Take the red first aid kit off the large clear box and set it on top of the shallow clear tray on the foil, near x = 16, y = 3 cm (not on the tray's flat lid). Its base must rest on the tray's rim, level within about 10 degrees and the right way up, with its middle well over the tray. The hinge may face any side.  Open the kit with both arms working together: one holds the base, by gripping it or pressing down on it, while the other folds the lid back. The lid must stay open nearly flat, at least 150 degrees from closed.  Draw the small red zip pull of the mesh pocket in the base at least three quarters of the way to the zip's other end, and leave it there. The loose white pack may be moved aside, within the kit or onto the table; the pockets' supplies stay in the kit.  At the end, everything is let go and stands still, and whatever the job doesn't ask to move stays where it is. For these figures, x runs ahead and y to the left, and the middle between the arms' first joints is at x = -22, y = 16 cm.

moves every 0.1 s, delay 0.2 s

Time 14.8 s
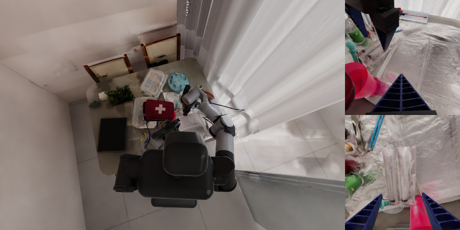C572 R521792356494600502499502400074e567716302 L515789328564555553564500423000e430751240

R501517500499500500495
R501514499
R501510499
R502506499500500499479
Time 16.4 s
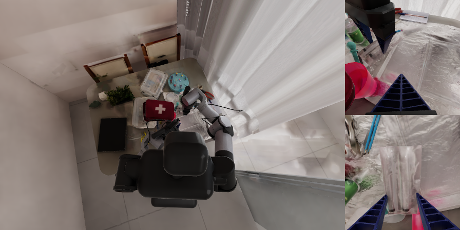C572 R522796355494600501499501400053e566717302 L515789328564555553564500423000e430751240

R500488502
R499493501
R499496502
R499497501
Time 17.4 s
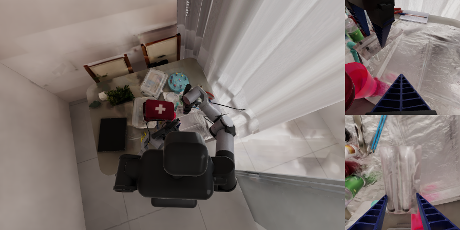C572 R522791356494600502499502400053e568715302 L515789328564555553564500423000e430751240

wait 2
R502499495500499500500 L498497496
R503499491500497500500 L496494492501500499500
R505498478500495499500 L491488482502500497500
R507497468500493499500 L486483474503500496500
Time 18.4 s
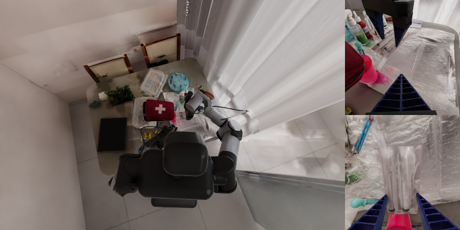C572 R527789338495600501514502401053e580719296 L505778315567546558565500424000e416741225

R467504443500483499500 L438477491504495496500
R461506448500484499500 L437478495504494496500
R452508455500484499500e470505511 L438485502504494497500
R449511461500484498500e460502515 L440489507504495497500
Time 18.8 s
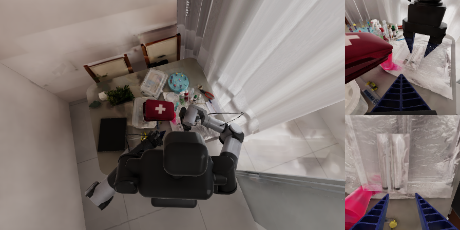C572 R515789315497600501535502406050e581723293 L480767310566537566571500429000e397721216

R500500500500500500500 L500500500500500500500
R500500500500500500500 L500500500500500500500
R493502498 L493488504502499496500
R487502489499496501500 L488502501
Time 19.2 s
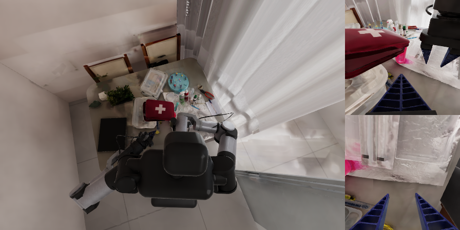C572 R508791309498600501542502409050e574724295 L471764311565531569573499432000e388708216

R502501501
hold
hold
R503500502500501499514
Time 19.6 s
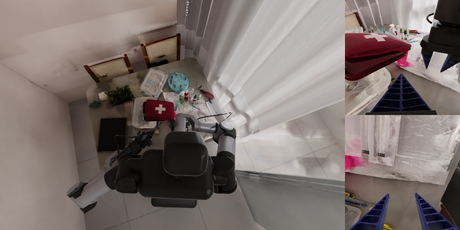C572 R504791306498600500546501411050e573724296 L468764311564532569573500432000e387706217

R507500505
R516501512500504499505
R522501517500506500500e519486502
R530501523500508499511e523484501
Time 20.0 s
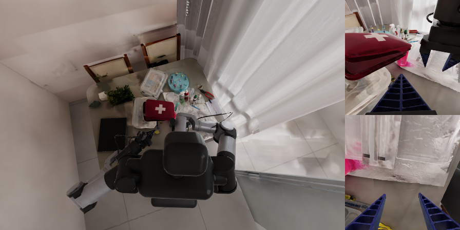C572 R507791309499600500543501410062e575722296 L468764311564532569573500432000e387706217

R537501528501509498512
R535501527500509499518
R532502523499509499512
R522508517500506499510
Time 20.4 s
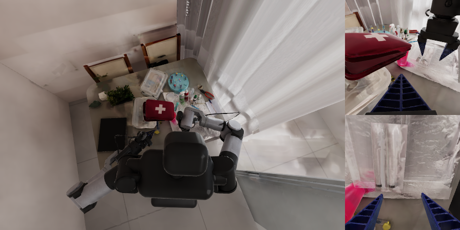C572 R519792318500600501534501406075e582718295 L468764311564532569573500432000e387706217

R515515511500504499505
R507519503
R503520499
R500516498
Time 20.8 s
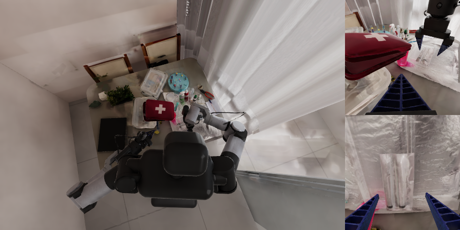C572 R527796325501600501525500403087e586718294 L468764311564532569573500432000e387706217

R501513499
R500507499500500500460
R500503498500500500460
R500501499500500500471
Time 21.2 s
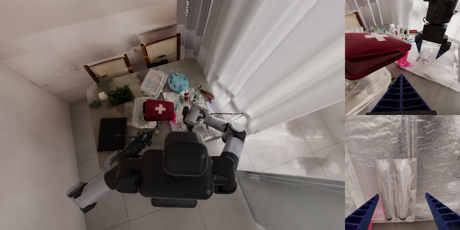C572 R527801325501600500525500403074e585720293 L468764311564532569573500432000e387706217

R500501499500500500490
R501501499500500500491
R501501499500500500491
R500497499
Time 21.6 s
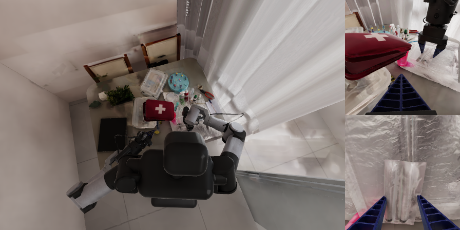C572 R527801325500600501526501403054e586720293 L468764311564532569573500432000e387706217

R500493499
R500490500
R499488502
R499492502
R499497501
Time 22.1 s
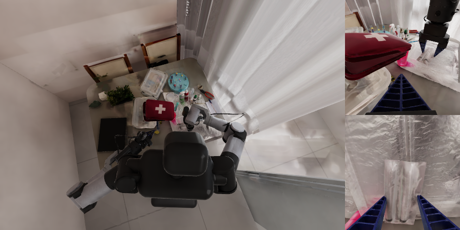C572 R527799324501600500525500403054e586719293 L468764311564532569573500432000e387706217

hold
hold
R498499499 L497500501
R496498497500499500490 L494500502
R490497493500497500490 L485500504501499499500
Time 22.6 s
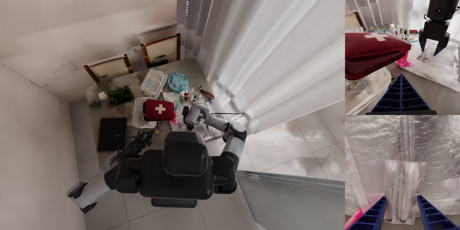C572 R527798324501600500525500403054e586719293 L468764311564532569573499432000e386705218

R485497489500495500490 L479499505502498499500
R480498485500494500490 L476501505501498500500
R477498484500494500490 L476501505501498499500
R474499483500493500490 L482501504
